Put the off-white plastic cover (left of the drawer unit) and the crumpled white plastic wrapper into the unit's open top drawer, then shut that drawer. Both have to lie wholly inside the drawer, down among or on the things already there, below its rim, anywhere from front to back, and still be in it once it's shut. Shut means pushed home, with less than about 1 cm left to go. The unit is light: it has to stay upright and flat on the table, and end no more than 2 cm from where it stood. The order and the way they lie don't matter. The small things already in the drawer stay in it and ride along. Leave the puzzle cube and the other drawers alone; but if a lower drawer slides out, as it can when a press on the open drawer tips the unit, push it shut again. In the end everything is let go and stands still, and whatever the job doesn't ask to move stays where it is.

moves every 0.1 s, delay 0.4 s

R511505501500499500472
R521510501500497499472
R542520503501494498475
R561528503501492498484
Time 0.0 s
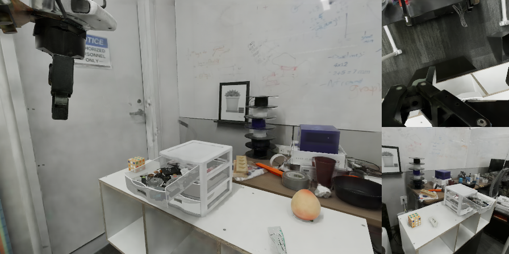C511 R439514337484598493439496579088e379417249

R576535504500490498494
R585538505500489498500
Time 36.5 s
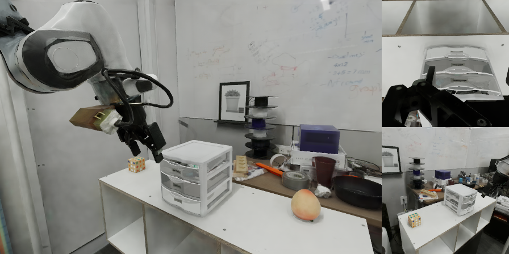C511 R473546367520594527420500561088e404415279

done
